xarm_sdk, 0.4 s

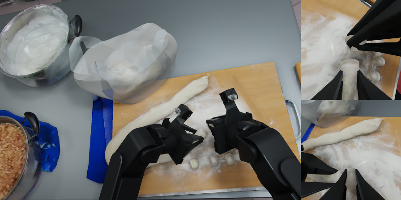R 552 85 88, 38 66 -64, 60 -71 -37, 13. L 516 118 58, 39 -61 -69, -65 -71 26, 21. Camera 358 17 747, 31 33 -89, 23 -94 -27
right.set_servo_cartesian([551.5, 84.5, 88.4, -150.0, -42.0, 19.1])
right.set_gripper_position(112)
left.set_servo_cartesian([516.3, 118.1, 58.3, 159.3, -42.5, -28.1])
left.set_gripper_position(176)

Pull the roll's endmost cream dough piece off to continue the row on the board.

right.set_servo_cartesian([533.6, 53.3, 83.5, -157.9, -45.5, 21.7])
right.set_gripper_position(101)
left.set_servo_cartesian([516.7, 117.5, 53.6, 157.8, -42.3, -26.7])
left.set_gripper_position(171)
